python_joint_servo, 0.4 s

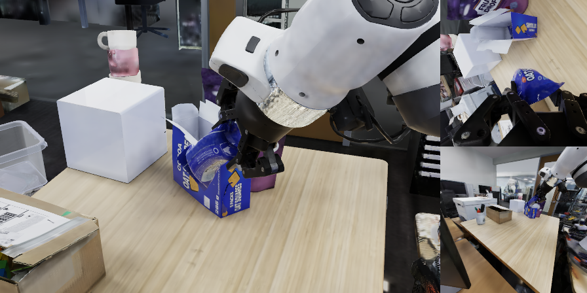R joints -1 -28 15 -157 -55 141 15, 454 14 236, 49 -51 -71, -47 53 -71, 51. Camera 318 580 532, 22 -86 -46, -97 -25 0
arm.servo_j([-0.009, -0.495, 0.270, -2.735, -0.965, 2.463, 0.253])
arm.gripper.move(0.051)

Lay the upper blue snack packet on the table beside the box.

arm.servo_j([-0.081, -0.281, 0.501, -2.692, -1.249, 2.415, 0.730])
arm.gripper.move(0.050)
